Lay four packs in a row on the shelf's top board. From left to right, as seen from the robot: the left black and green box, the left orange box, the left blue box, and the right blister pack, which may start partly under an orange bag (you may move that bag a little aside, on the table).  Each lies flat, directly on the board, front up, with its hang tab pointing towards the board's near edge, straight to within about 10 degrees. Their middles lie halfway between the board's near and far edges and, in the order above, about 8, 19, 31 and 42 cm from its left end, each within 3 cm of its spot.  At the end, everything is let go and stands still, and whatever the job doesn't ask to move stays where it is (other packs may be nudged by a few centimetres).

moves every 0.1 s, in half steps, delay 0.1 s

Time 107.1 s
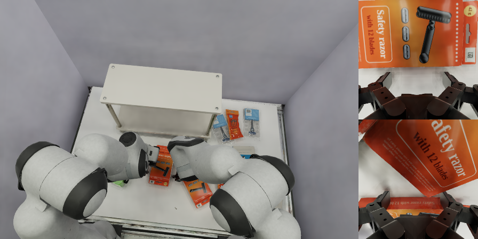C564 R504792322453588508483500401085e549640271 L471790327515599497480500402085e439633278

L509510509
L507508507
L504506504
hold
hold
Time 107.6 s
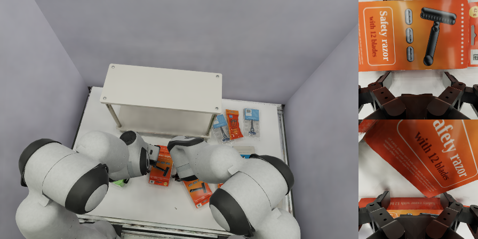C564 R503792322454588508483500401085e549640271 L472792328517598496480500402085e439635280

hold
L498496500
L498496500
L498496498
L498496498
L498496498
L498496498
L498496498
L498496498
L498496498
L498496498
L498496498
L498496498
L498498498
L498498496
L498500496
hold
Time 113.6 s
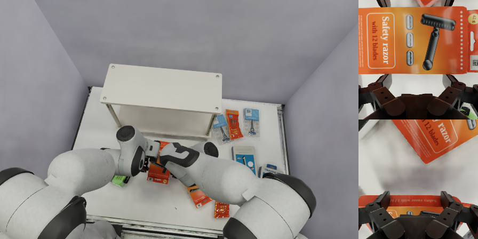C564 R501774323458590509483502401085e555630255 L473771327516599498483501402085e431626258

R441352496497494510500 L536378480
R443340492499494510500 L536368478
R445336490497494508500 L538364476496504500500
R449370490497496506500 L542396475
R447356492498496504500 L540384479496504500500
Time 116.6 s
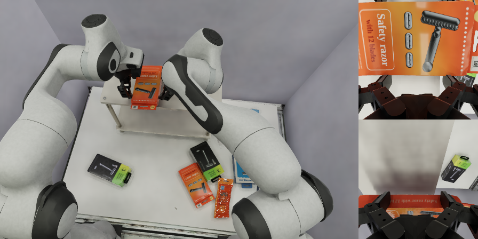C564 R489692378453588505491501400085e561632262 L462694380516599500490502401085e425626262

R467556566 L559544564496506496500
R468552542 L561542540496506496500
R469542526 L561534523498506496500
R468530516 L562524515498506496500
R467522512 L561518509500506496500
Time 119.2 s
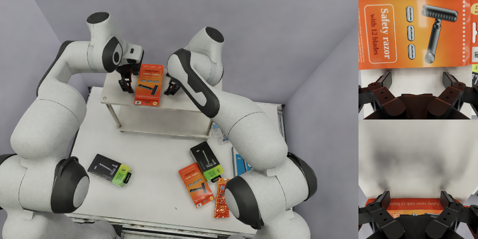C564 R494704389453588504492500400085e560638273 L460704391517599497488499401085e428630275

R501496494 L501498506
R499494494 L500496500
R500494496 L500496496
L499498494
L499498494
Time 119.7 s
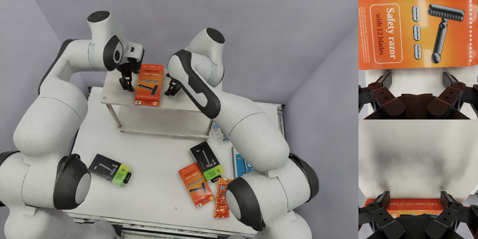C564 R495704389453588504492500400085e560638272 L460704393517599498488500401085e428631277

L499498494
L499498494
L499498494
L499498494
L499498494
L499498494
L499498494
L499498494
L499500494
L499500494
L500502496
L500502496
L500502496
R512474501500494498500 L490496485
R526448499502486496500 L481488474
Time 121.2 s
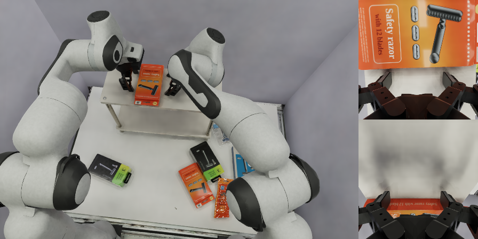C564 R495704389453588504492500400085e561637272 L460704392517599497488500401085e428631276

R552440496503478494500 L470482465
R576444492505472491500 L463476458500500502500
R595462485505472489495 L461476454502500504500
R605478482505472487495 L460476452
R606488478502472486495 L460478452
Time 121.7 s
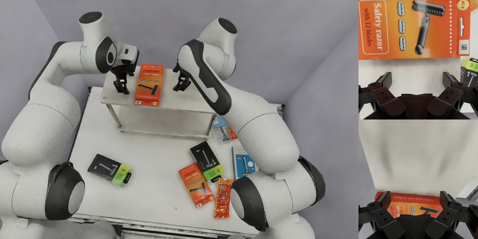C564 R504696389454589502503504400081e563637271 L456701387517599497488499401085e426628270

R604494476502470486500 L456480453501500506500
R602494475502470486500 L455480455501500508500
R602494475503472488500 L455482455501502508500
R602492473503472488500 L455482457503502510500
R604492472503472488500 L455482455503502510500
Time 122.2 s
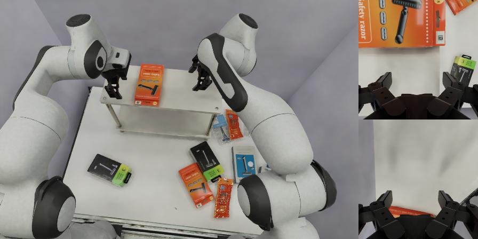C564 R523695388458591499518507402078e568635270 L450696378516599497489499401085e423625261

R603492470502472486496 L453484455503502508500
R603492470502472486500 L451484455503500508500
R603492468503472488494 L449486455501500508500
R601492469503472488500 L449488455501500510500
R603492468503472488500 L451490455503502510500
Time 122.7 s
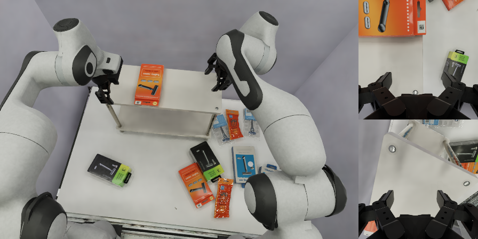C564 R541694387462593497533510406072e571635269 L443693370515599498489499401085e421624252

R603494468503470488500 L451492455503502508500
R603498470503470488500 L451494455503502508500
R601502471500470486500 L447494456503500508500
R599510471500470486495 L447496456503500510500
R598516473500470486495 L447498456503500510500
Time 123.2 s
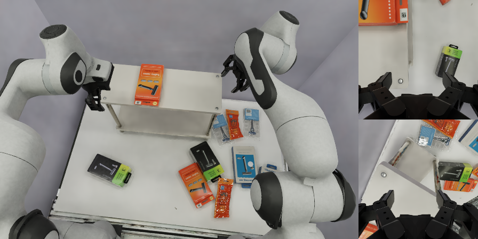C564 R559695385467594495548512413071e575634268 L436691362513599498489499401085e419623244

R594528475502468486495 L447502456501502508500
R592538476503468488500 L447504456501502508500
R586554478501468488500 L445506458503502508500
R581564483503468488500 L445506460503500508500
R573574490504470485500 L447508460503500510500
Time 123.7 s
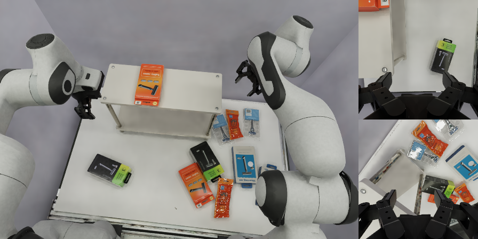C564 R575700382473596493563512423065e578634268 L429691354511599498489499401085e418624235

R566580493504470485500 L447510460503500510500
R558586494505470487495 L447512460503502510500
R554588494505472487495 L447514462503502508500
R552588496505472487495 L445514462503500508500
R550590496505472487500 L446514464505500508500
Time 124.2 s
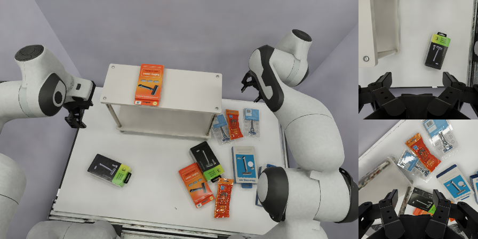C564 R585715382479598493575512435059e579635269 L421694346509600497490498401085e417625228

R550588496505472487500 L444514464505500508500
R548588497503474488500 L446512464505502509500
R550588496503474488500 L446512466505502509500
R550588496505474487500 L446512466505500509500
R550590498505472487495 L446514468507500509500
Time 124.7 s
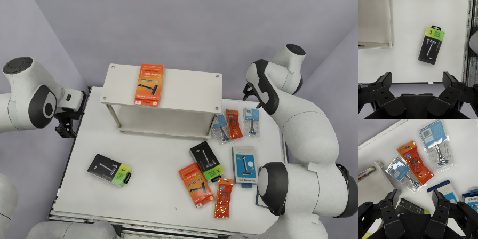C564 R593731383485599494585510448058e581637273 L413696338507600497490498401085e416626220

R550590498505472487495 L444514468507500507500
R548588499505472489495 L444514468507500507500
R548588499505472489500 L444514468507500509500
R548588499505472489500 L444514470507500509500
R548588501503472488500 L444514470507502509500
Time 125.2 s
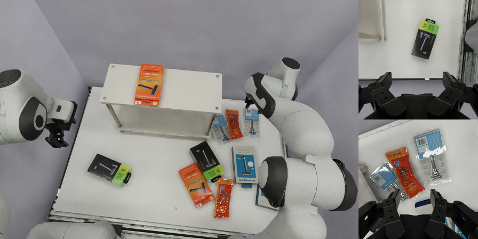C564 R600748383489599496592508461051e583641277 L406699330506600497491497400085e416629213

R546588501503472488500 L444512470507502509500
R543590503505472487500 L442512470507500509500
R538586502505474489495 L447512472507500509500
R532578500503476490495 L451510477507500507500
R526566501503480492500 L456508483507502507500
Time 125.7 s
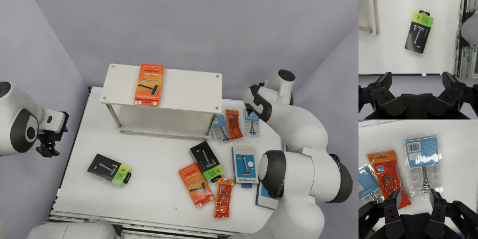C564 R607764383495600498597505475048e585646282 L399702323504600497491497400085e417631207

R518542502501484494500 L465504492507502507500
R514532502501486494500 L467504496507500507500
R512526503501488494500 L468502498507500509500
R512526503501488494500 L468502500507500509500
R512528501501488494500 L468502500505500508500
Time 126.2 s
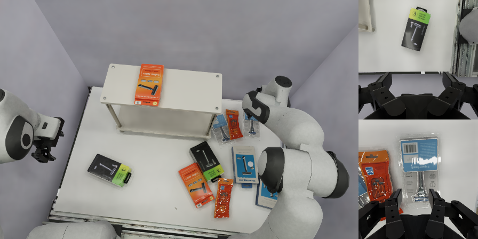C564 R610772383497600499598503482046e587649285 L396704319503600497491498400085e417633203

R512528501501488494500 L470502499505500508500
R512526501502490496500 L470500501505500508500
R510524501502490496500 L470500501505502508500
R510522501500490496500 L470500501505502508500
R508518501500492496500 L472500503505500508500
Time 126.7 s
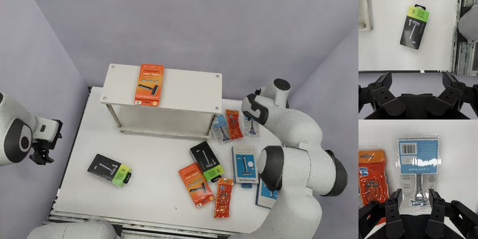C564 R611776383498600500599502486046e587650286 L394704318503600497491498400085e417634202

R506512501500494496500 L474498505505500508500
R506508501500494496500 L477498507507500507500
R506504503500494496500 L477496509507500507500
R506504503500494496500 L477496509505500506500
R506504503500494496500 L477496509505500506500
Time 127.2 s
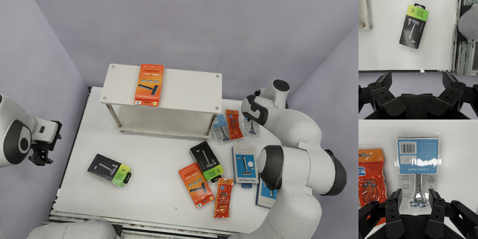C564 R611778383499600500599501487046e587651287 L393705317502600498491498400085e418634201

R504504504 L481498508505500506500
R504504502 L489498505
R502502502 L494500503
hold
hold
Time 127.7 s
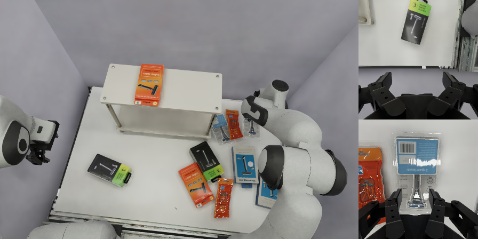C564 R612778383500600500599500489046e588651287 L390704318500600500491500400085e418634201

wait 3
R503518506
R505532506500502500500
R505534506
R505538506
R503534508500504500500
R503528508
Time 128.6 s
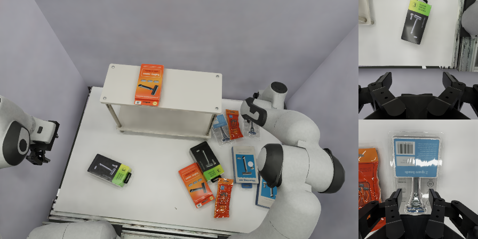C564 R612783384500600500599500489046e589654289 L390704318500600500491500400085e418635201

R503520508
R503516506
R501516506
R500512504
R500514504
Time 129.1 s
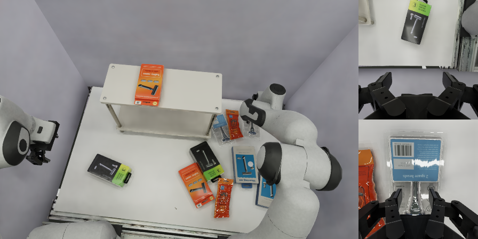C564 R613787384500600500599500489046e589656291 L390704318500600500491500400085e418635201

R501516506
R501514506
R500510504
R500504504
hold
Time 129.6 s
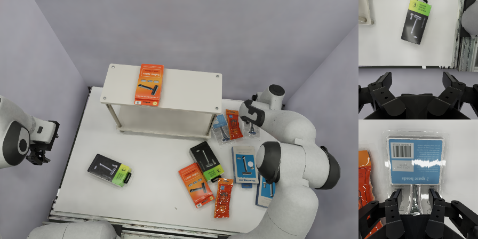C564 R613789385500600500599500489046e589658292 L390704318500600500491500400085e418635201

hold
hold
hold
hold
hold
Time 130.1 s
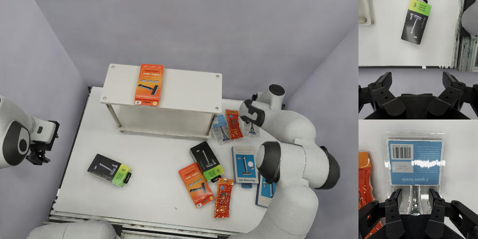C564 R613789385500600500599500489046e589658292 L390704318500600500491500400085e418635201

hold
R498502500500500500460
R498502500500500500460
R498502500500500500460
R500500500500500500467
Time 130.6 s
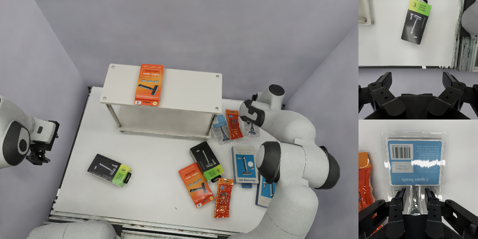C564 R613789385500600500599500488028e589658292 L390704318500600500491500400085e418635201

R500500500500500500477
R500500500500500500487
R500500500500500500490
R500498500500500500490
R500480500500500500490
R500462500
R500442498
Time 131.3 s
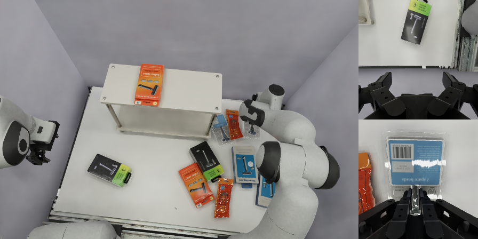C564 R613789385500600500599500488010e589658292 L390704318500600500491500400085e418635201

R499424494
R497412488
R496408484
R496428480
R496452478
